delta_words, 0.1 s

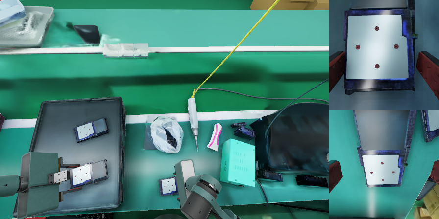R 78 701 -4, -17 98 -2, 13 0 -99, 82. L -268 588 21, 48 87 13, 27 0 -96, 65. Camera 759, 3 91 42, 100 -4 0

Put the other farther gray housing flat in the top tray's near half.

R left 2 down 30 tipaway 0 open 1 L down 13 near 1 ccw 1 close 40
